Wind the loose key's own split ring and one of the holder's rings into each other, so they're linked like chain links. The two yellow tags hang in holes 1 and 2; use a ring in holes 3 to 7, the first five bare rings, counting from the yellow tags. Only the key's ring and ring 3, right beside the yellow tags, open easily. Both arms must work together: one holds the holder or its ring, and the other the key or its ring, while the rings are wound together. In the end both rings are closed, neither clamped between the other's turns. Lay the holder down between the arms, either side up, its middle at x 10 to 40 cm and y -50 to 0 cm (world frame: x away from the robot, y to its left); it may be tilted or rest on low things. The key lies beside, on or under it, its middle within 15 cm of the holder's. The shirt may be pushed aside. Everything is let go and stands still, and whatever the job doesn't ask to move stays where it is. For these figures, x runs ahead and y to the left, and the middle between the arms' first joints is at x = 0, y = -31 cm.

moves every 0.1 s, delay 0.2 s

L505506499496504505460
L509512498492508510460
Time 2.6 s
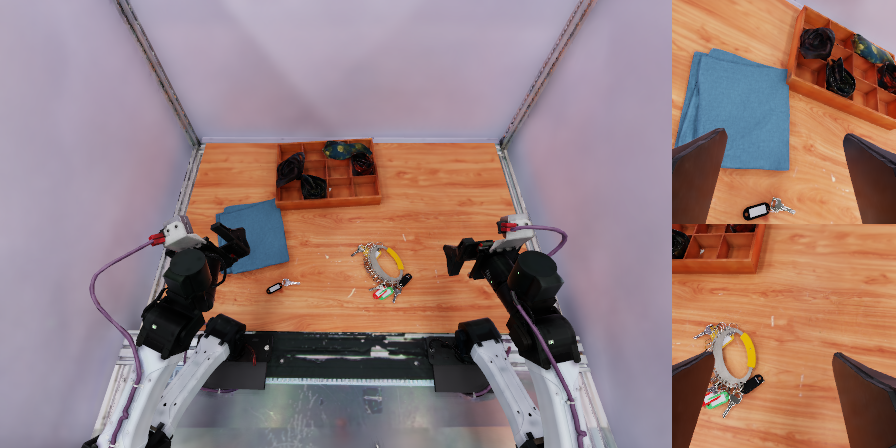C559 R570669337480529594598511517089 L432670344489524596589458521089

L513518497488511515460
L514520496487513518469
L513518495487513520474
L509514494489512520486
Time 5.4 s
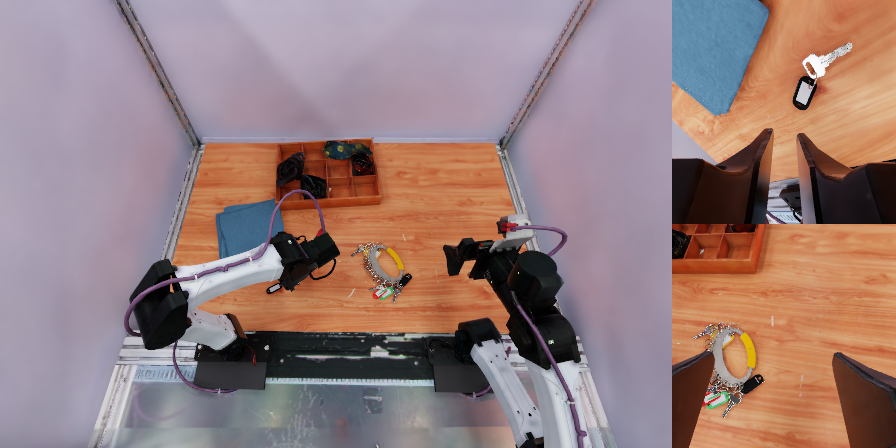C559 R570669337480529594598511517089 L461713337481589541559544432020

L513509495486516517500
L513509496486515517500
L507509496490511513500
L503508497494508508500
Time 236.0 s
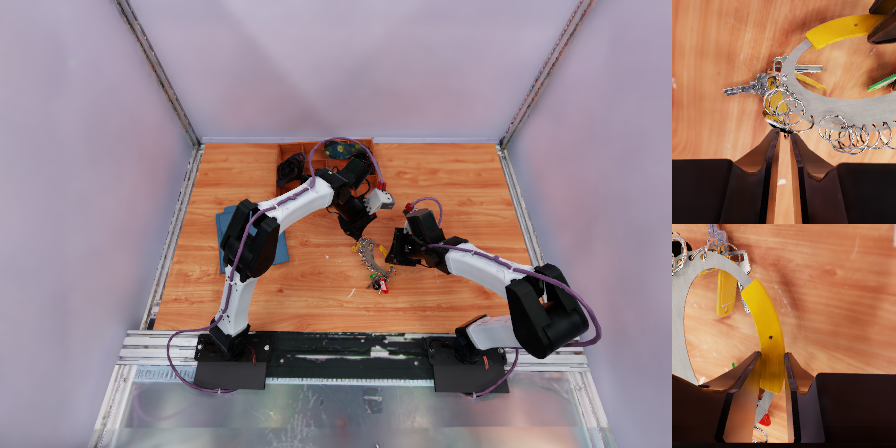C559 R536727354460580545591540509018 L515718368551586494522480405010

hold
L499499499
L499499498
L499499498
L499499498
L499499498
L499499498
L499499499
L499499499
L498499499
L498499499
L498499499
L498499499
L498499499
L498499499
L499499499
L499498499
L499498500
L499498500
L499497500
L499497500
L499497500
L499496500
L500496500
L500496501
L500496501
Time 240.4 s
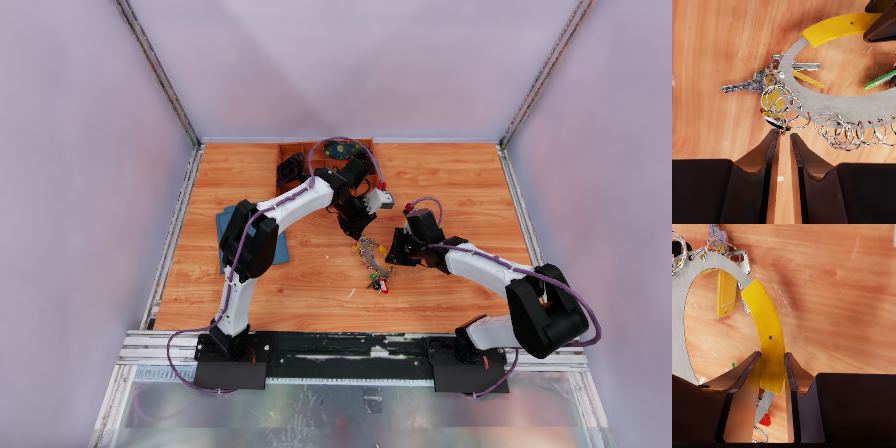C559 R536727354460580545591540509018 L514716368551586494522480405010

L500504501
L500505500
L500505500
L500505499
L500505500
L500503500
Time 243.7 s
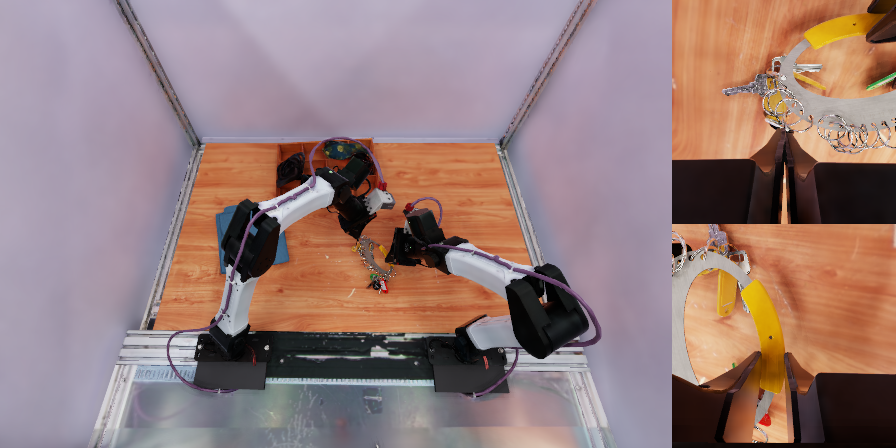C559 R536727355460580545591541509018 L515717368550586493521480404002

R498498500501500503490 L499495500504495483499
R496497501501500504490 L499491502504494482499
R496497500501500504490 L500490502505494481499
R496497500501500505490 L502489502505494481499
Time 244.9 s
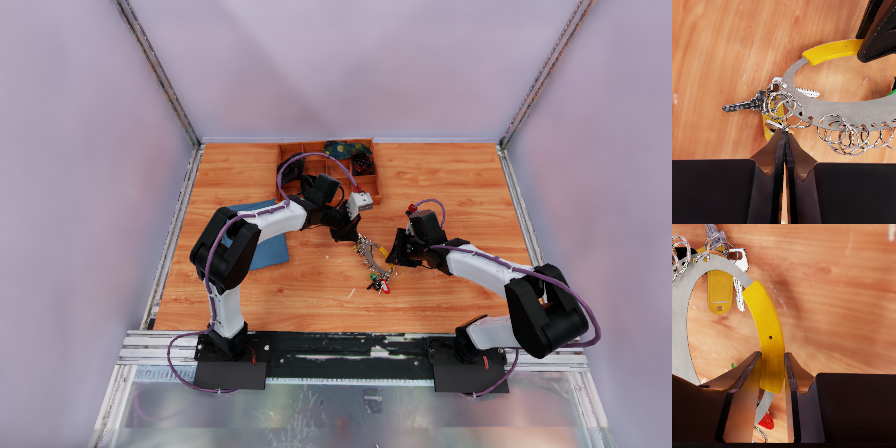C559 R537727354459579545590544506018 L514719368578562505522479405002

R496499498 L501492498501498496499
R496499498 L501492498501499497499
R497499499 L502493499
R498500498 L502495500
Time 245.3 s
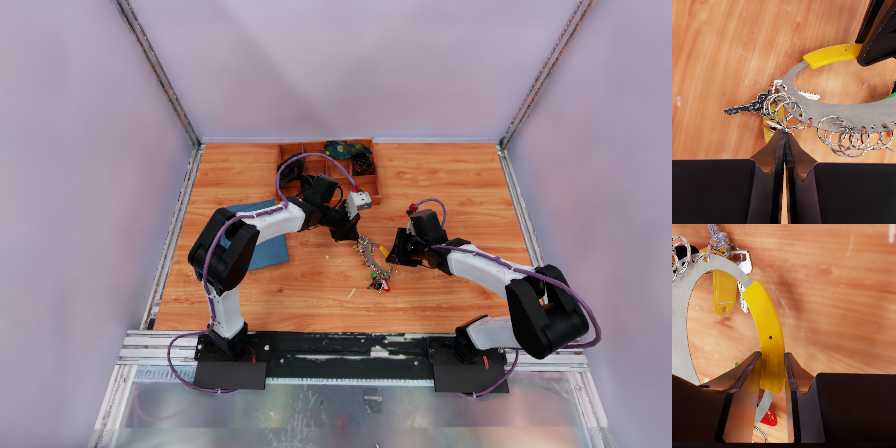C559 R537727355458578546589545506018 L514718368580560506523479405002

R499501498 L502496500
R499501498 L502497500
R499501498 L502497500
R500502498 L502497500
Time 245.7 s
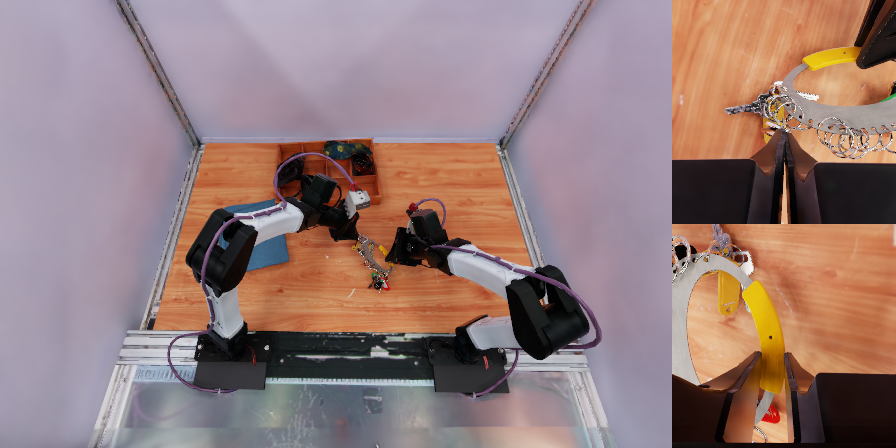C559 R536726355457578546589546507018 L513717368580559507524479405002

R500502498 L502497500
R500502498 L502497500
R500502498 L502497500
R500502498 L502497500
R500502498 L502498500
R500502498 L502498500
R500502498 L502498500
R501502498 L502498500
R501501498 L502498500
R501502498 L501498500
R501502498 L501498500
R501501499 L501498500
R501502499 L501498500
R501501499 L501498500
R501501499 L501497500502499495499
R501501499 L501497500503498491499
R501501498499501500490 L501496500503497488499
L501495501503497485499
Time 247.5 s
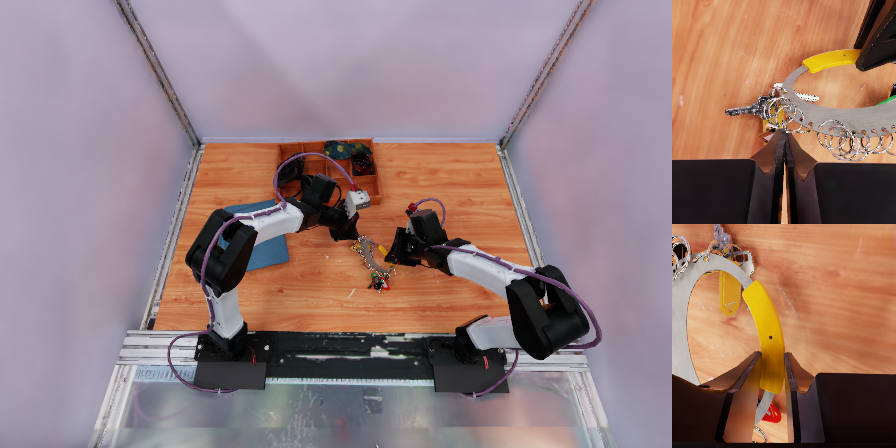C559 R536726355456577546589546508018 L513717368581558508524479405002

R500500500500502502490 L502494503503496484499
L502493503503496483499
R500500500500502503490 L502492504503496483499
R499499501500502503490 L502490505504496482499
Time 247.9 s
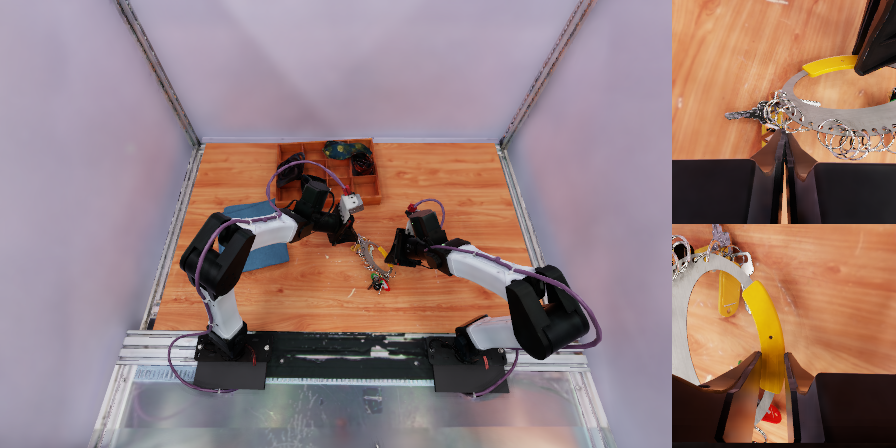C559 R536727354456578545589545508018 L513718367586549512525480405002

R499498502500502503490 L502489506503497486499
R499498502500501503490 L503490506503498490499
R500498502 L504491506502499493499
L504494504501500495499
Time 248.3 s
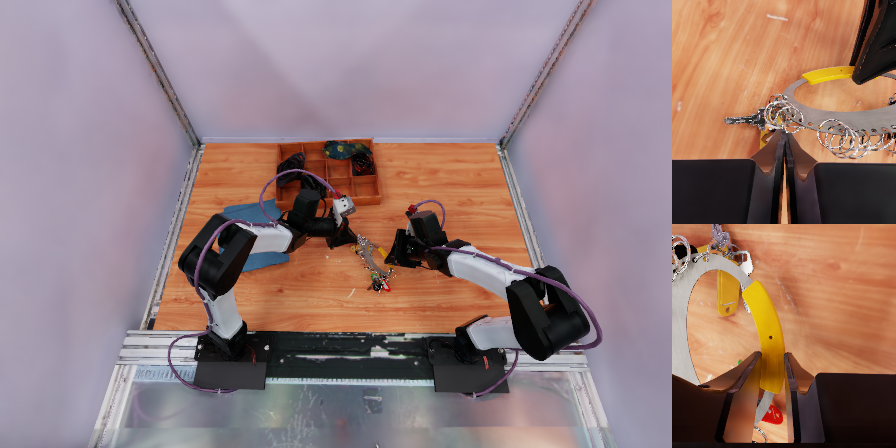C559 R536727354456577545588546507018 L512717367591538516526479406002

L501499502
R501502499 L500502500
R501502499 L499504500
R501502499 L499506499
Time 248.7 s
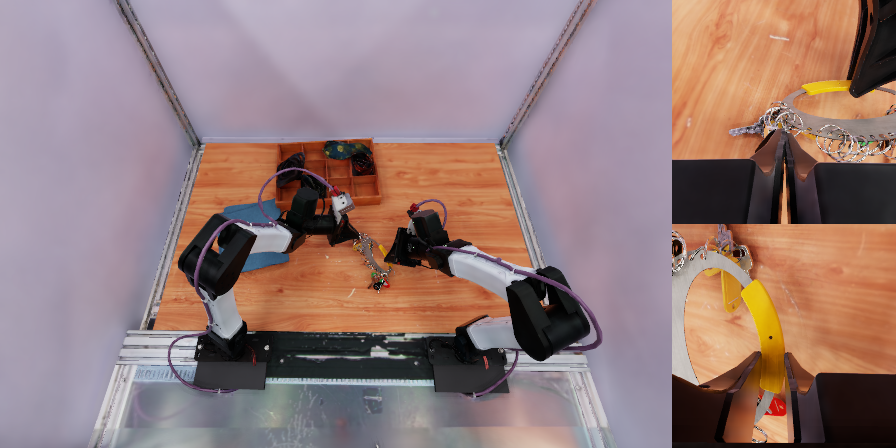C559 R536726354454576546587549506018 L514714369593533517524481405002

R501502499 L499507499
R501502500 L498508500
R501502500 L498508500498499502499
L498508500498499502499
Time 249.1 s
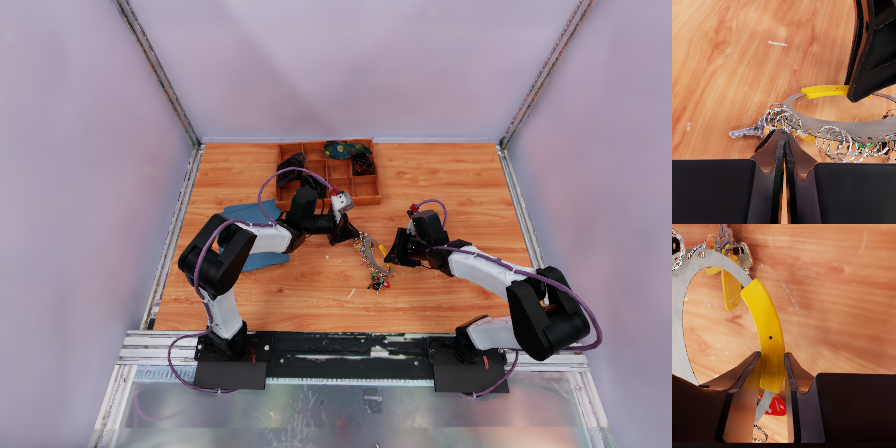C559 R535726354454576545587549506018 L514713369594531517524480405002

L498508500498499502499
L498508500498499502499
L498507500498499502499
L498506501499498502499
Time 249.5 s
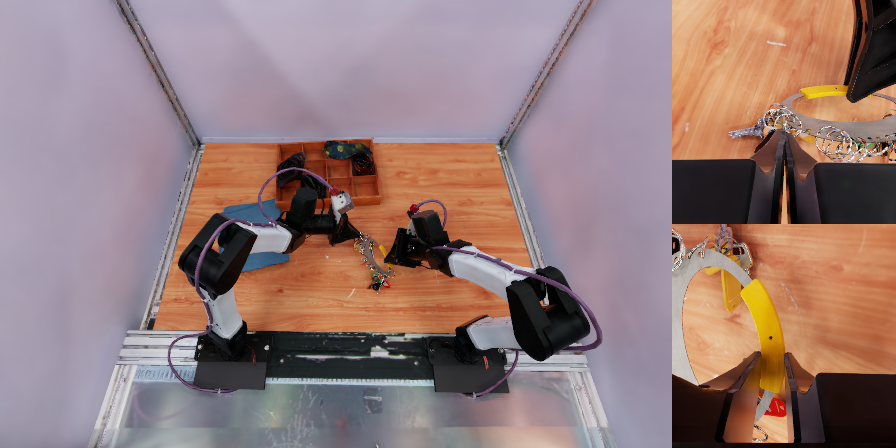C559 R536726354454576545587549506018 L514713368594531516523480405002

L498506501499498502499
L498505501499498502499
L498505501499498502499
L498504501
R500499502 L498504501
R500499502 L498504502
R500498502 L498503501
R500498502 L498503501
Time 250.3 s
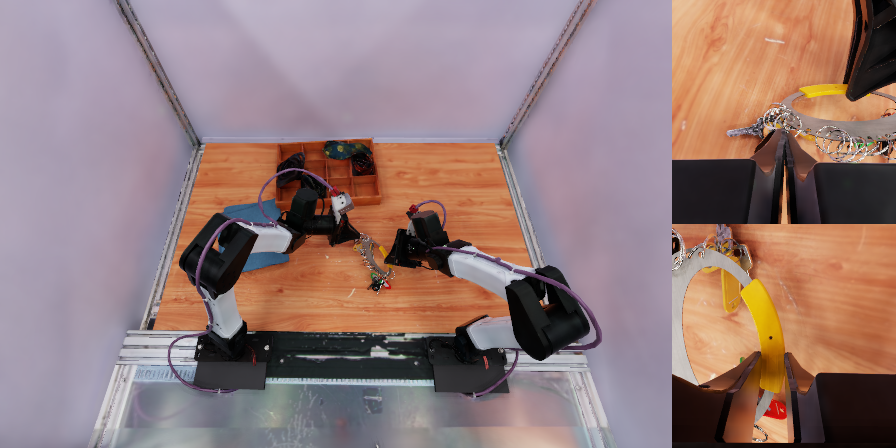C559 R536727354454577544587548506018 L514714368594531516523479405002

R501498502 L498503501
R500498502 L497502500
R500498502 L497501500
R500498502 L496500499
R500498502 L495500499
R500498502 L494499499
R500498502 L494498499
R500498502 L494498499
R501498502 L494498498
R501498502 L494497498
R500498502 L494497499
R500498502 L495497499
R501498502 L496497498
R501498503 L496497499
R502498503 L497498500
R502499503 L498499501
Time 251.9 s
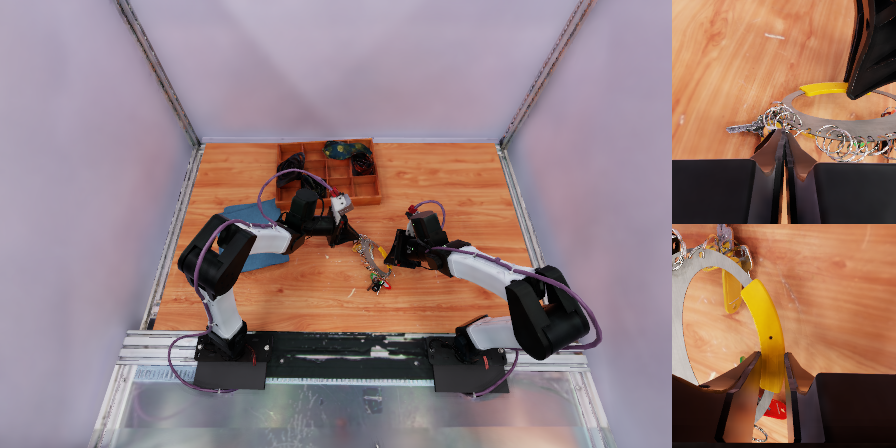C559 R535727353454577544587548507018 L513714367593533517524478405002

R503500503
R503500502
R503500502
R502500502
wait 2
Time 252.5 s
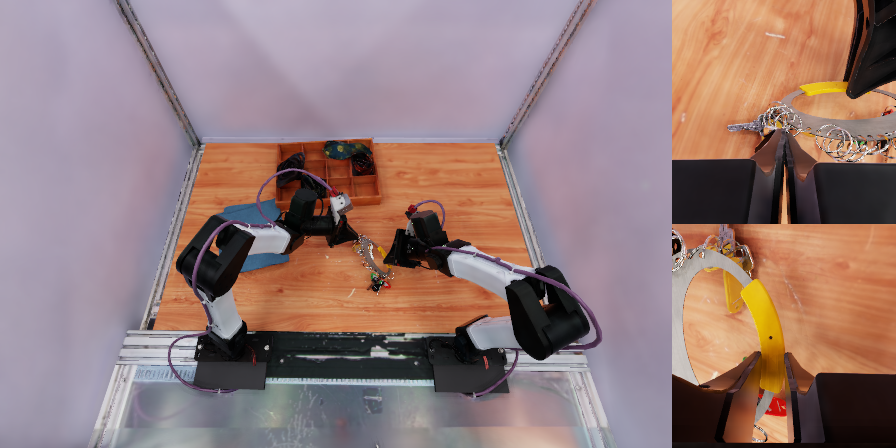C559 R535727353453577544587549508018 L513714367593533517525479405002

hold
hold
hold
hold
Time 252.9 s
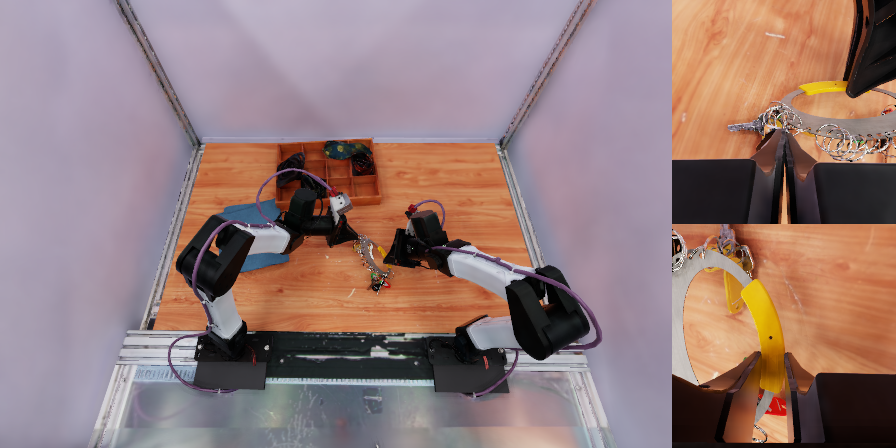C559 R535726353453577544587549508018 L512714367593533517524479405002

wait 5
L500499499
L500499498
L500498497
L500498496
L500497495
L500497494
L500497494
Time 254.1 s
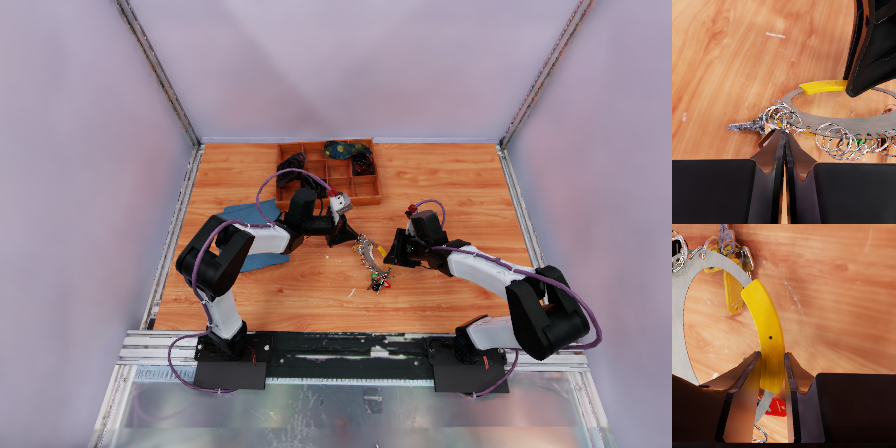C559 R535726354453577544587549508018 L512714367593533517525479405002

L501497495
L501496495
L502496495
L502496495
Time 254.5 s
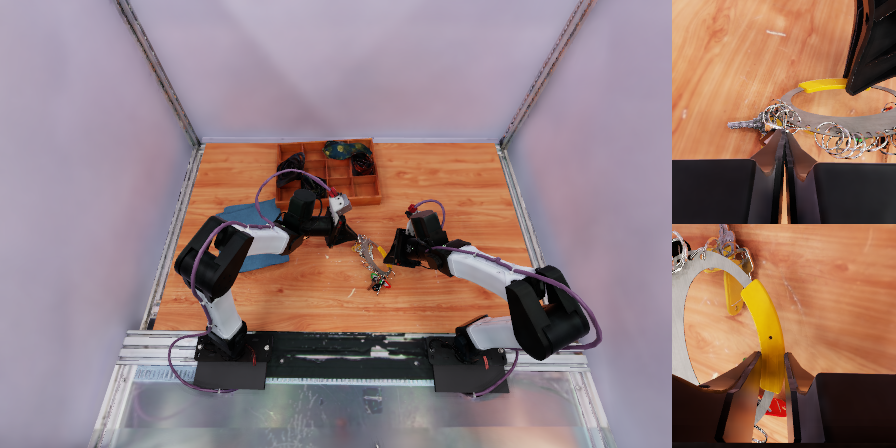C559 R535726354453577544587549508018 L512714367593533517525479406002

L502497496
L502497497
L502498497
L502498498
L502498498
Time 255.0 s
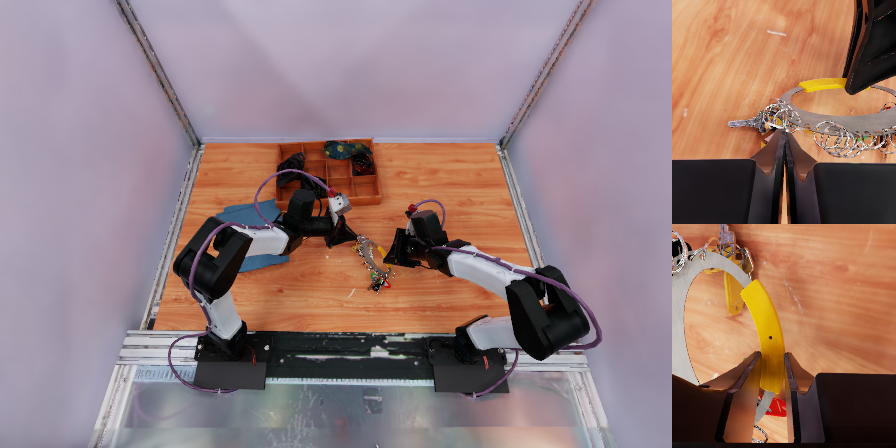C559 R535726354453576545587549508018 L511714367593533518526479406002

L502498498
L502498498
L502498498
L502498498
L502498498
L502498498
L501499499
hold
R497500497
R497500496 L499500502
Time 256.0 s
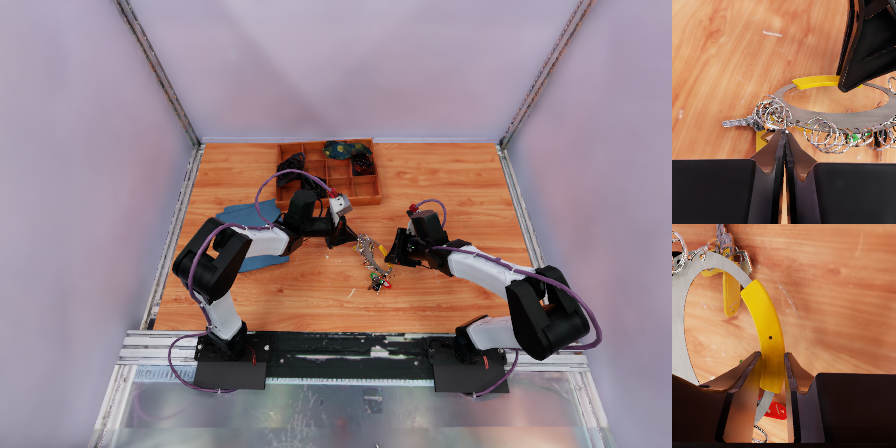C559 R536727354455577546588547507018 L512713366593533517525479405002

R497500497 L499500503
R498500497 L499500503
R498500497 L499500503
R498500497
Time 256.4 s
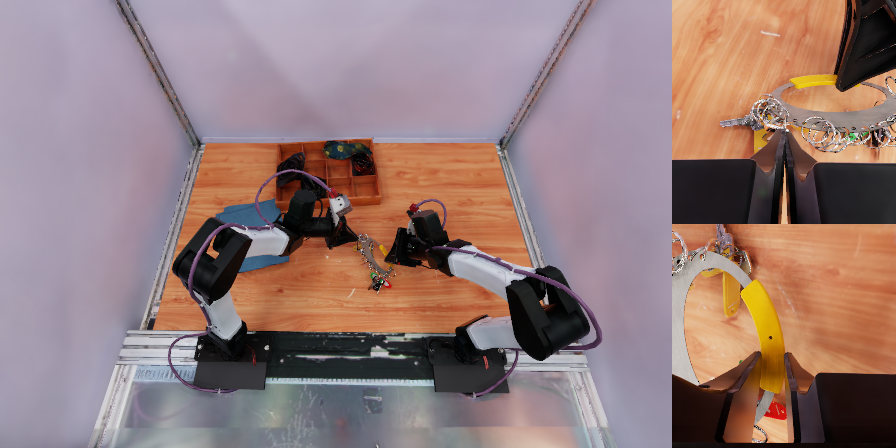C559 R536726354455577546588547507018 L512713366593533517524479405002

R498500497
R498501497
R499501498
R499501498
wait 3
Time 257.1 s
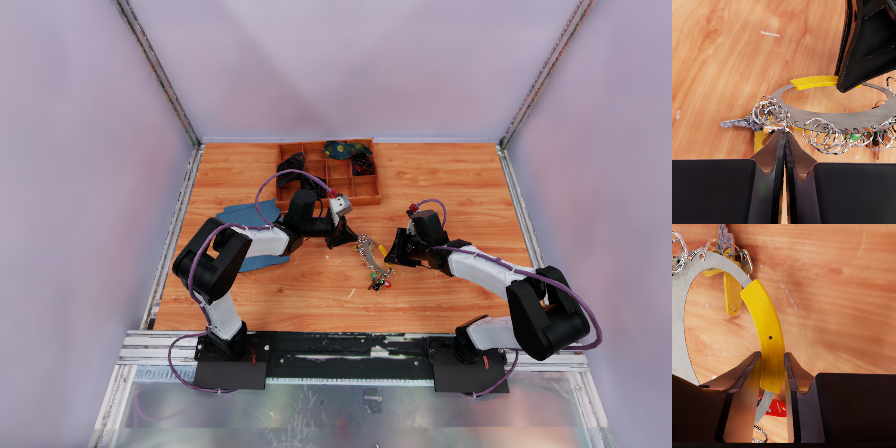C559 R536726354454576545587548507018 L512713366593533517524478405002

hold
hold
hold
hold
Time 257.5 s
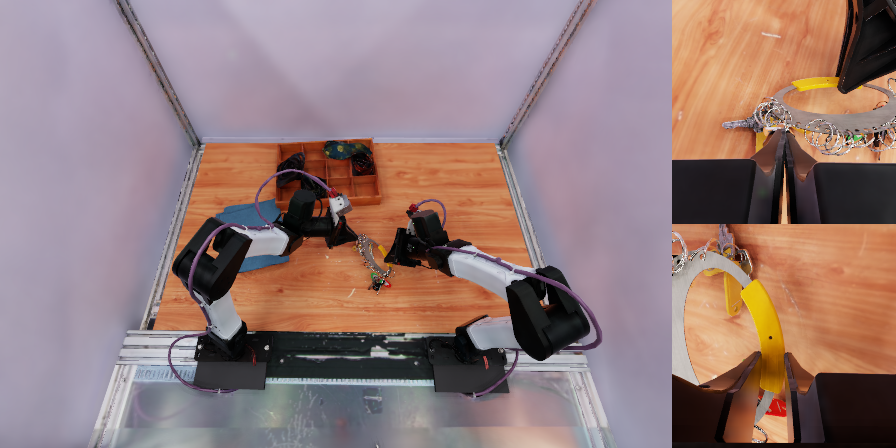C559 R536726354454576545587548507018 L512713366593533517525479405002

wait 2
L500503500
L500505500
L500507501
L500509500
L499508500500500501514
L499506499500500501507
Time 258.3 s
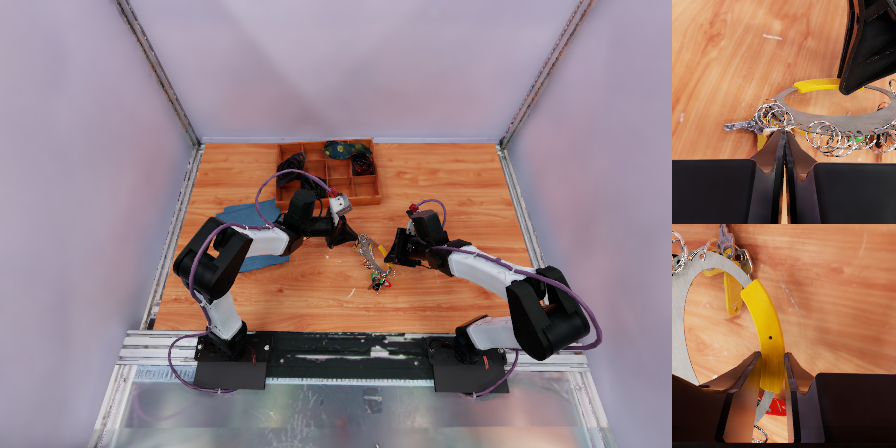C559 R536726354454576545587548507018 L512713366593532517525479405002

L499505499500500501506
L499505498
L499505498
L499505498
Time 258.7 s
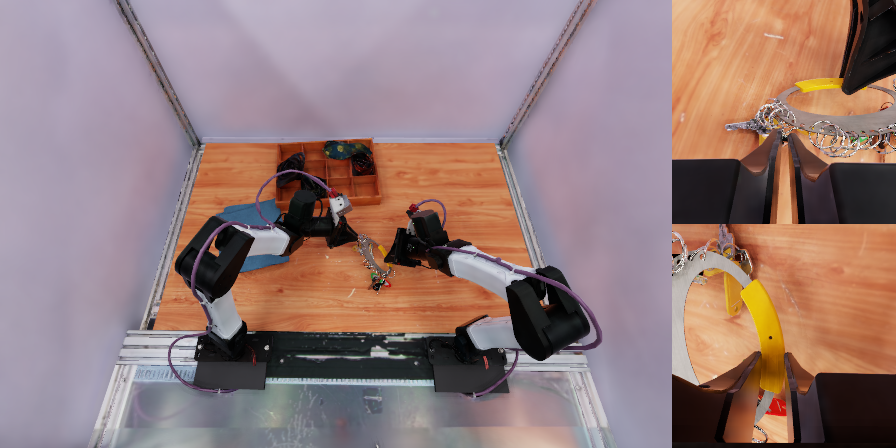C559 R536726354454576545587548507018 L512714367593532517525480405007

L499505498
L499505499499500501506
L499504499499500501506
L500502500500500501505
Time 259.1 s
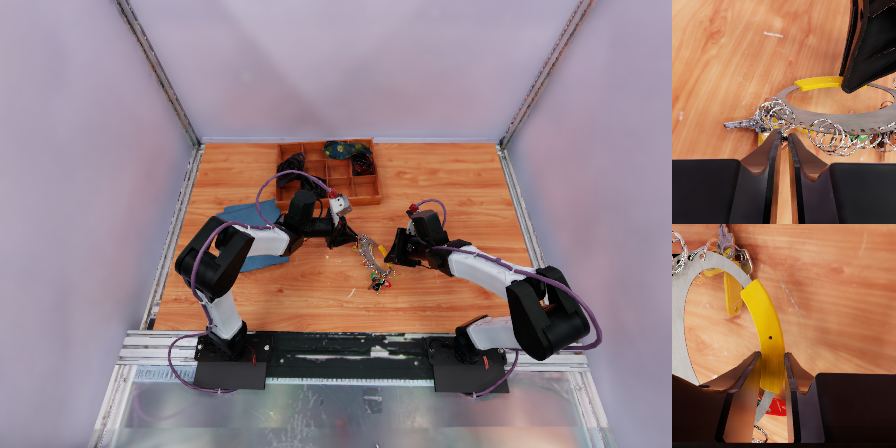C559 R536726354454576545587548507018 L512714366593532517525479405008

hold
hold
hold
L496499499
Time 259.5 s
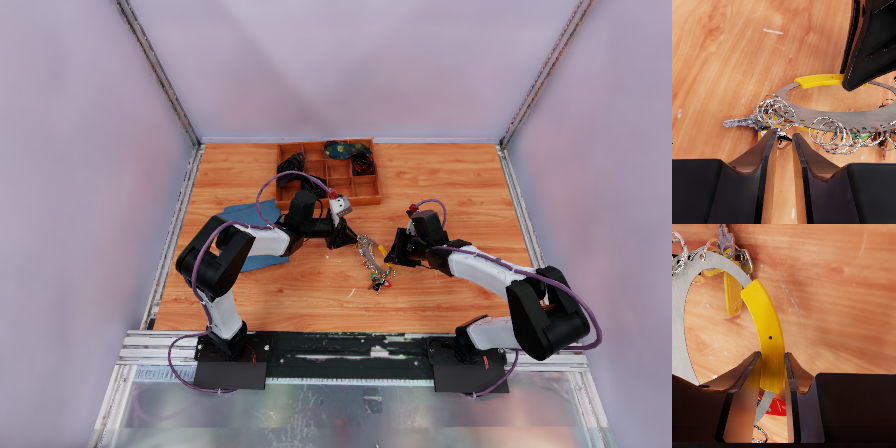C559 R536726354454576545587548507018 L512715366593533517525479405013

L492498498
L486495497
L482492497
L483487496
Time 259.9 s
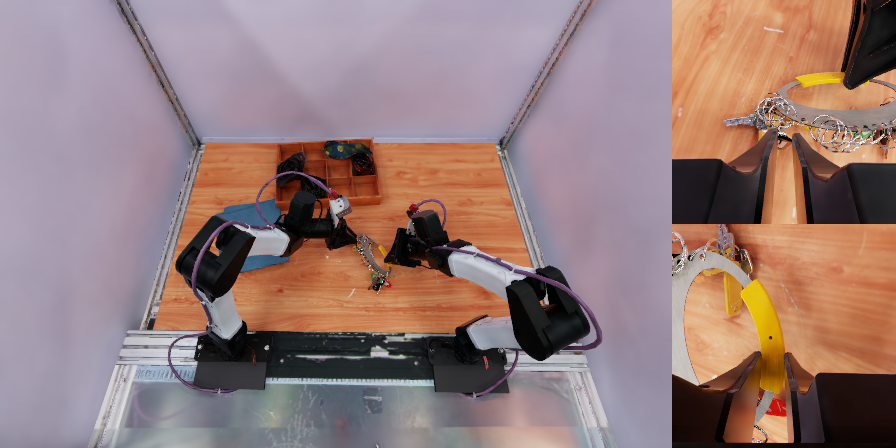C559 R536726354454577545587548507018 L511716366593533517525479405013

L487482495501502498500
L490483494501502498500
L491486493501502498500
L490488493
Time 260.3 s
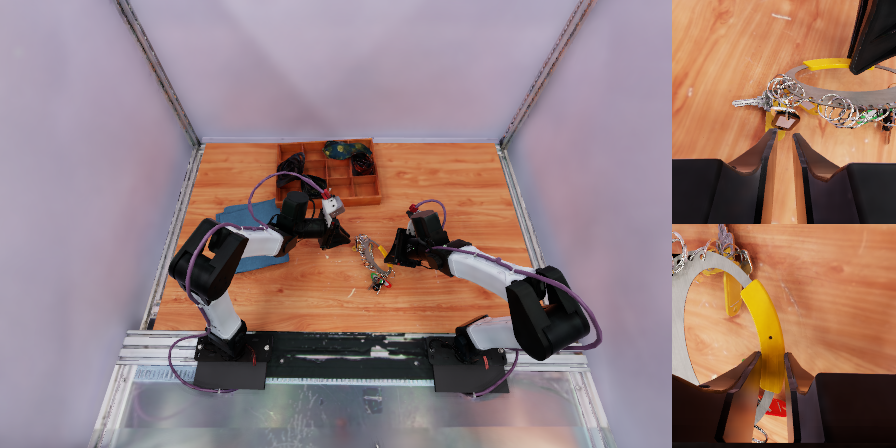C559 R536726354454577545587548507018 L507715366592534518527479406013

L490487493
L492487495
L495487496
L497489495
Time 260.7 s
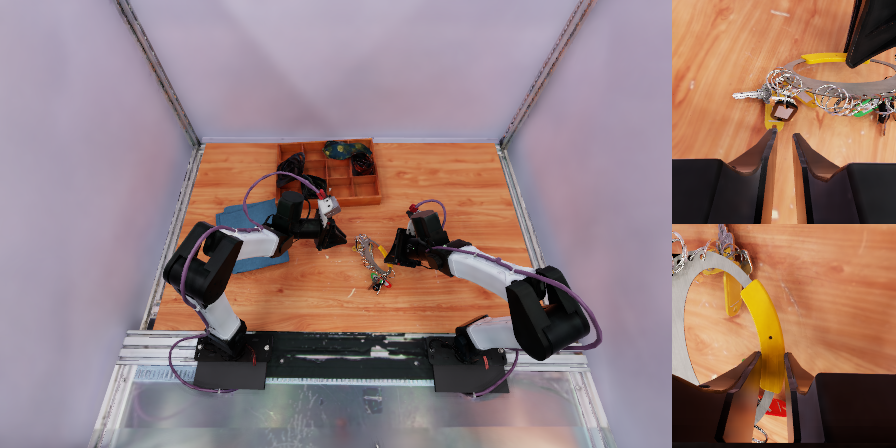C559 R536726354454577545587548507018 L504714366592534519527479406013

L498491495
L498491496
L499490496
L499491497
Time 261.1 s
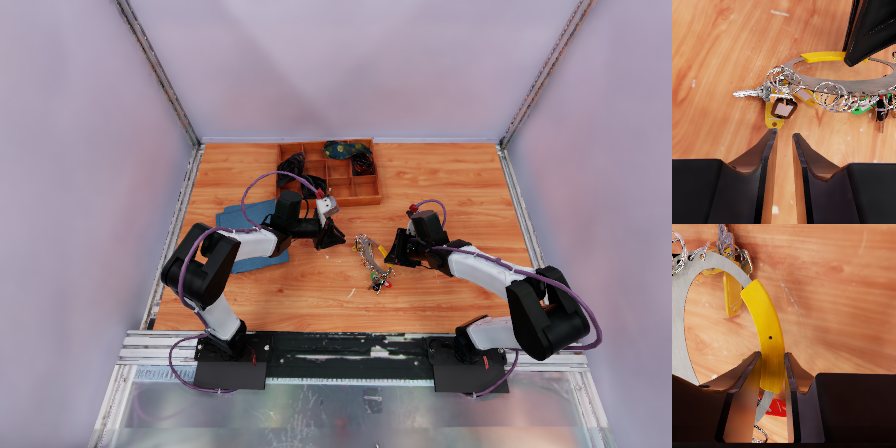C559 R536726354454577545587548507018 L503714365592534518526479406013

L500494498
hold
L499502499
hold
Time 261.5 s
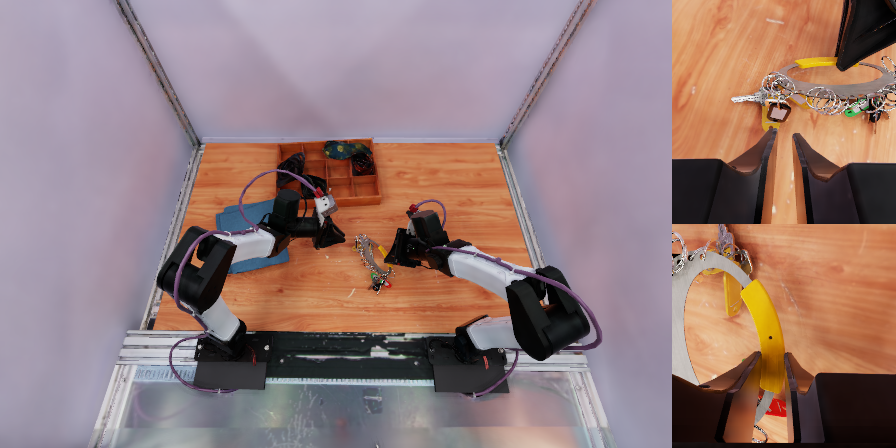C559 R536726354454577545587548507018 L503711365593532517525480405013

hold
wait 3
R503500500502501497490
R506500500504501495490
R510501500506501491490
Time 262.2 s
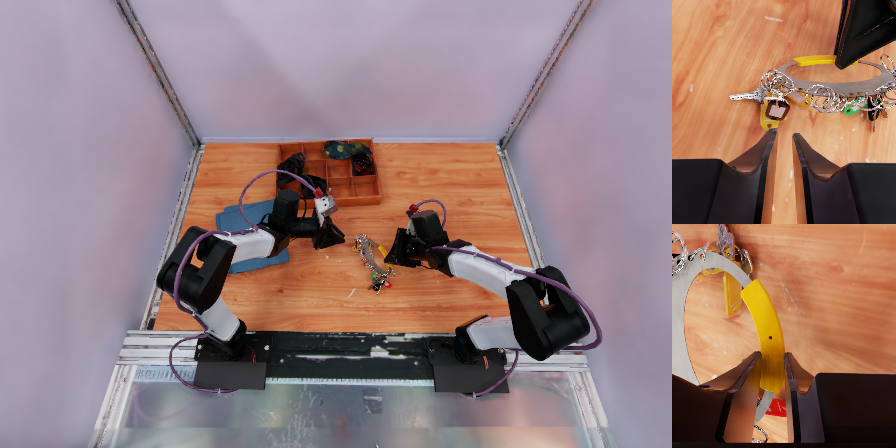C559 R536726354454577545587548507018 L503711364593533517525479405013

R514500502509502488490
R516498504512502485490
R518499504514502483490
R519500505515502482490
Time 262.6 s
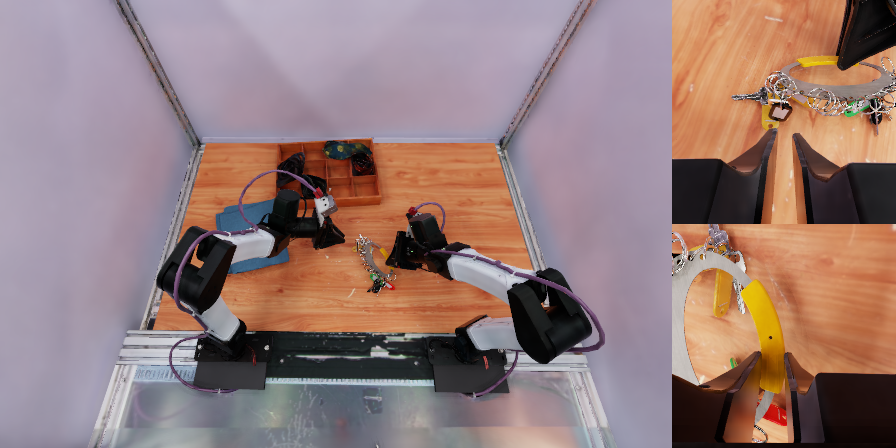C559 R537728353460578547590542508018 L503711364593533517525479405014

R520502506515502481490
R517500508512502485490
R515499510512503486490
R515498510513503486490
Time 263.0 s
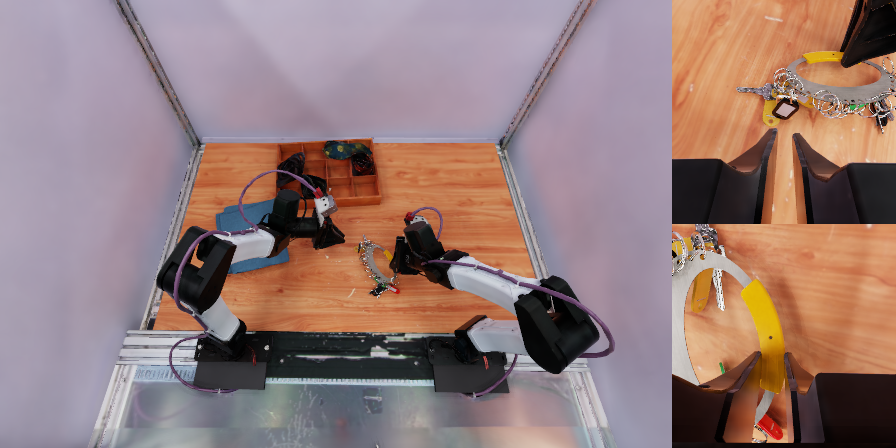C559 R540729351470578555595528512018 L503711364593533517525479405014

R514499509514503486490
R514500509514503485490
R513498510512503488490
R513499509510503489490
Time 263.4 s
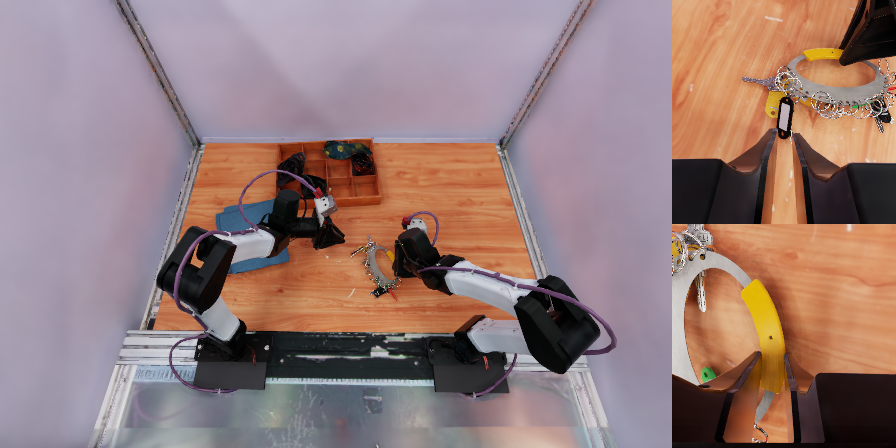C559 R542730351479577561598516513018 L503711364593533517525479405014

R513500508508503491490
R511501507506503493490
R509500507505502494490
R508499507504502495490
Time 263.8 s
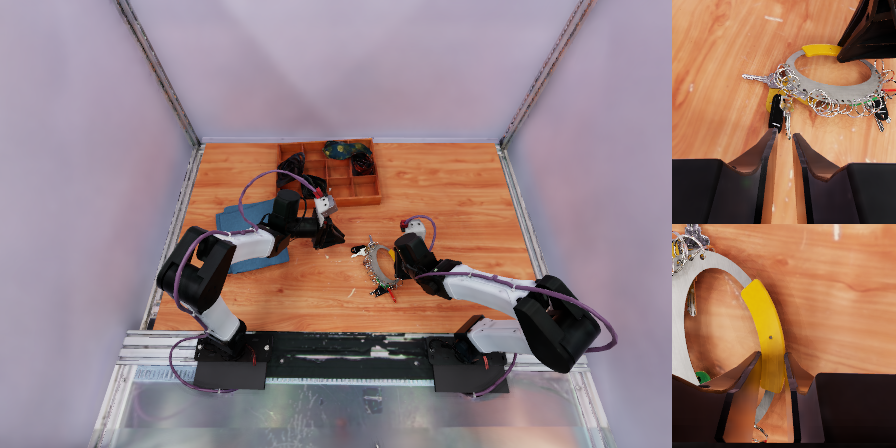C559 R543731352484574566599509514018 L503711364593533517525479405014

R507499506503502495490
R507499506503502496490
R507500506503502496490
R506500505502502497490
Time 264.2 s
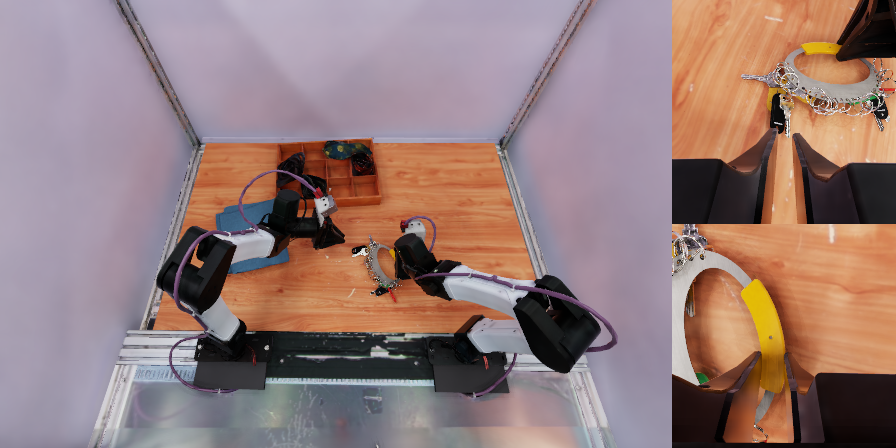C559 R544731352485573567599507513018 L503711364593533517525479405014

R505500504502501497490
R503500502
R502500501
hold
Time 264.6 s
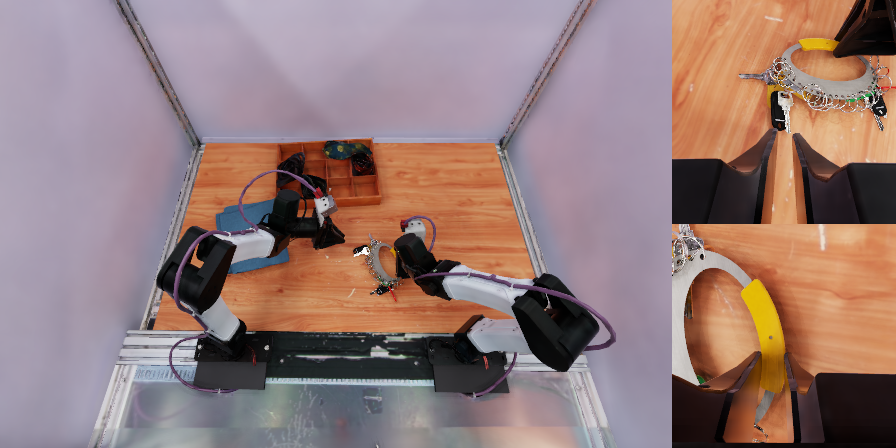C559 R545731353488572569599504513018 L503711364593533517525479405014

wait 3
R500501499499500498490
R500503499499500496490
R500502499499500496509
R500502498499500496500
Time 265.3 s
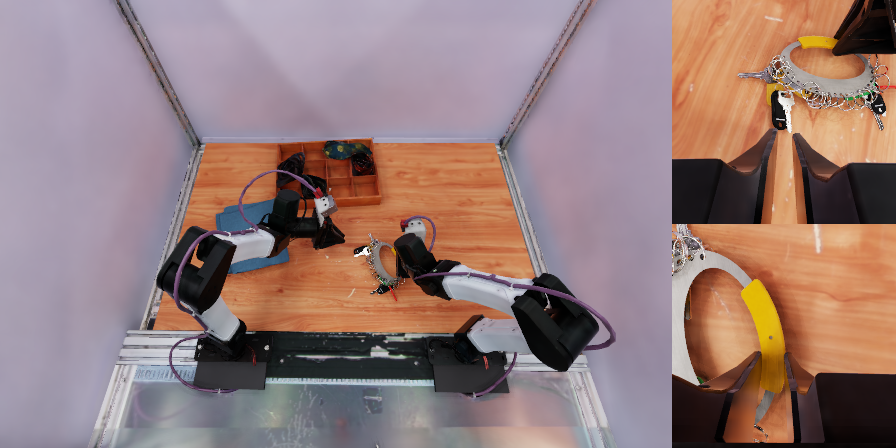C559 R545730354489571569599503512018 L503711364593533517525479405014

R502502497498500497500
R502502497498500497500
R502502497498500497500
R502502497498500497500
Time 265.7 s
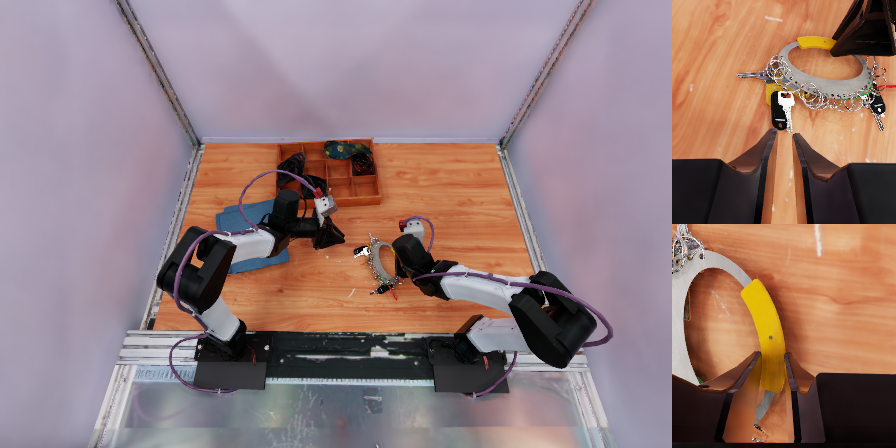C559 R545731354490571570599502512018 L503711364593533517525479405014

R502501497498500498514
R502502497498500499506
hold
R497496503501500502495
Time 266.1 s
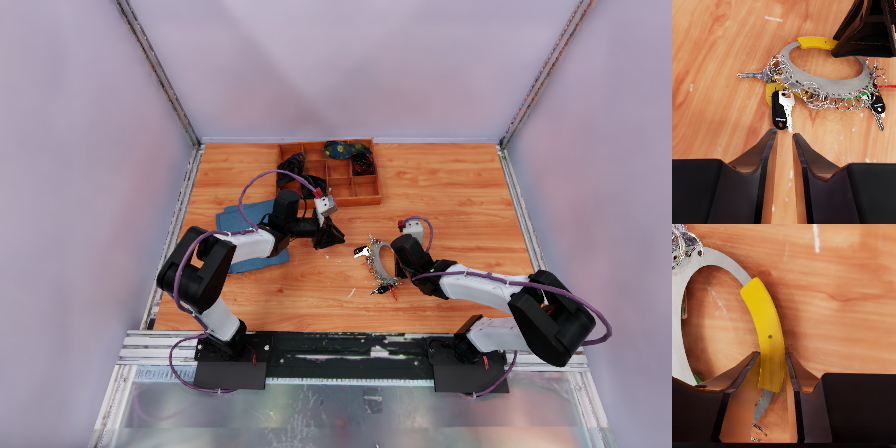C559 R546732353493572569599499512024 L503711364593533517525479405014

R496495504502500503500
R495495505502500503500
R495495505502500503500
R495495505502500503511
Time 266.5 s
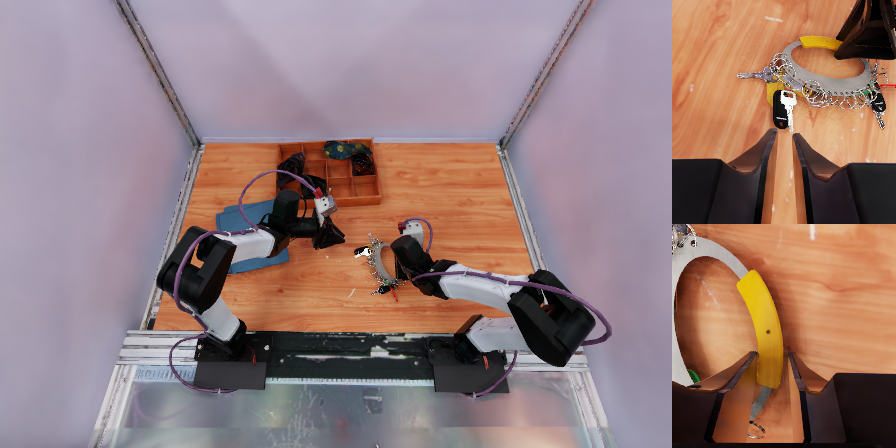C559 R547732352494574567599497512024 L503711364593533517525479405014

R496495504502500503511
R496496504502500502508
R496496503
R497497502
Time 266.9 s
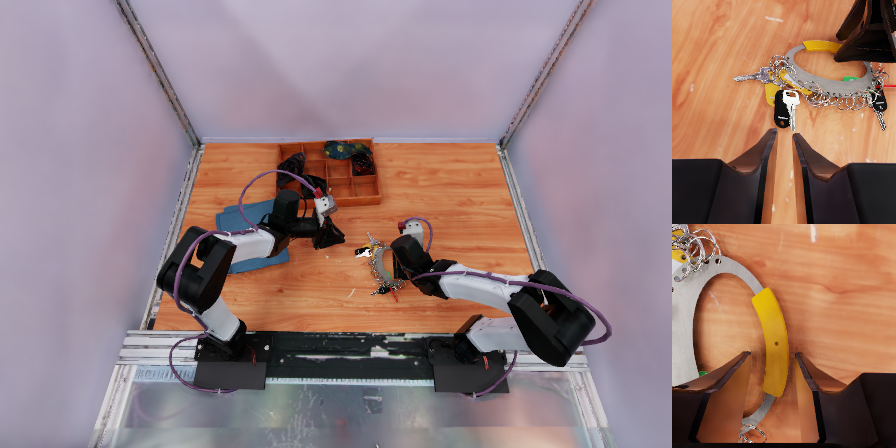C559 R546732353493573568599498512034 L503711364593533517525479405014

R498498502
R499493499
R500488497
R500477494
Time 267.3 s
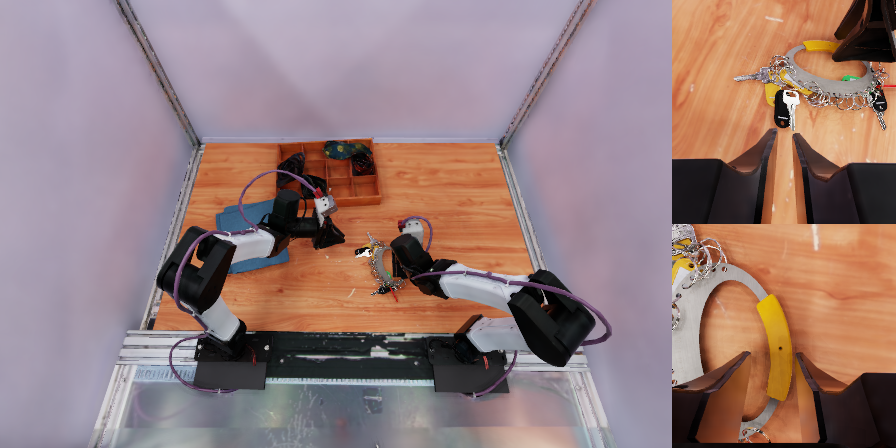C559 R545731354492572569599499512034 L503711364593533517525479405014

R501469490
R503466486
R506468484496500497500
R510484484495501495500
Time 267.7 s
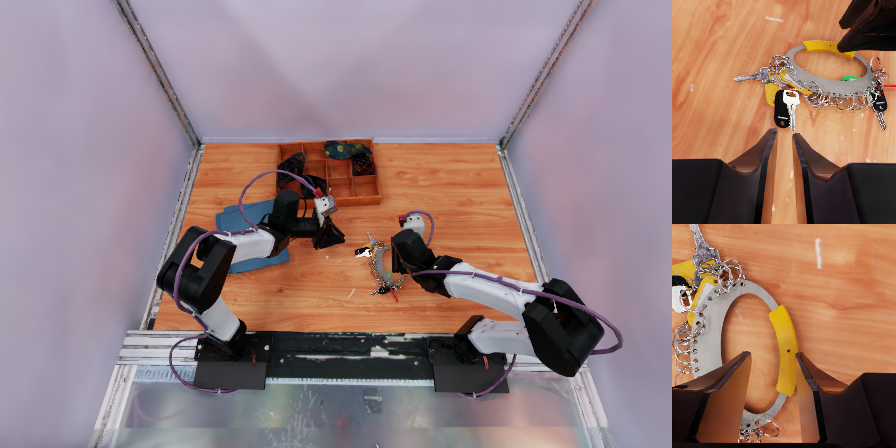C559 R543722355489569571599502513034 L503711364593533517525479405014

R512498485494502494500
R512509486494502494500
R510510489495502494500
R508507492497501496500
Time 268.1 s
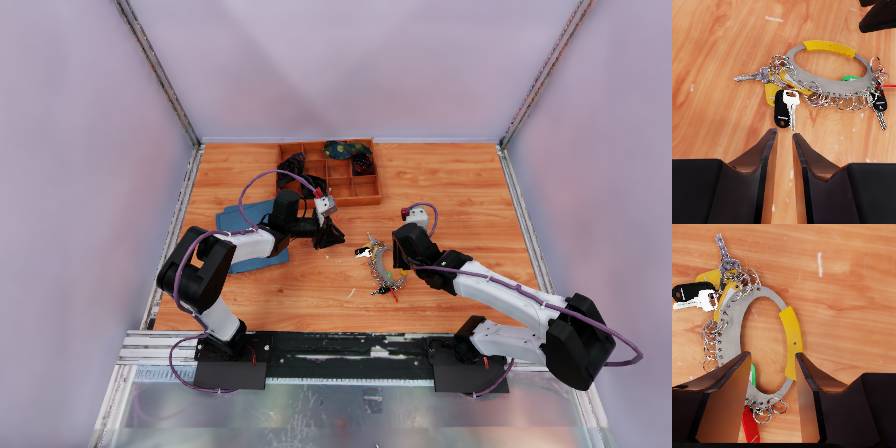C559 R543714353488569571599503514034 L503711364593533517525479405014

R507506493497501496500
R506505495498501497500
R505504496
R503502498
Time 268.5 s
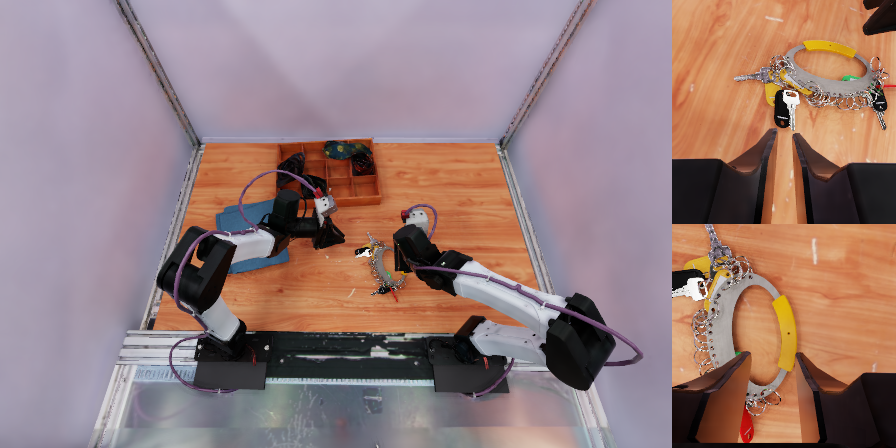C559 R544715351490572569599501513034 L503711364593533517525479405014

R501501499
hold
hold
hold
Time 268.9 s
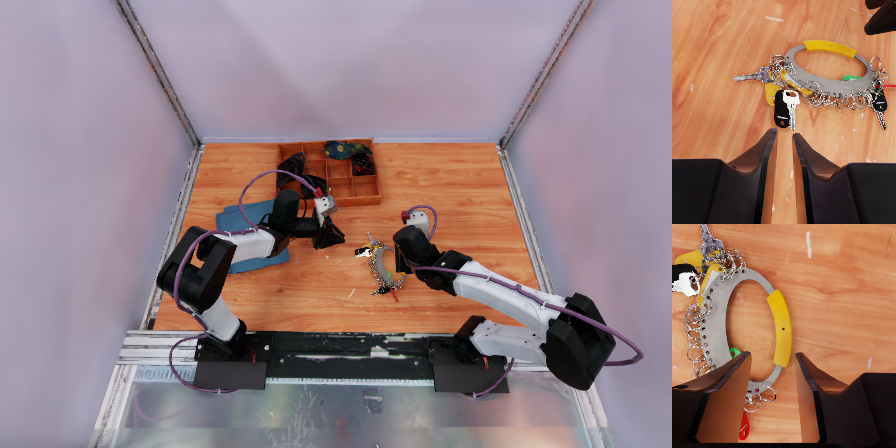C559 R545716351492572569599499512034 L503711364593533517525479405014

hold
hold
hold
hold
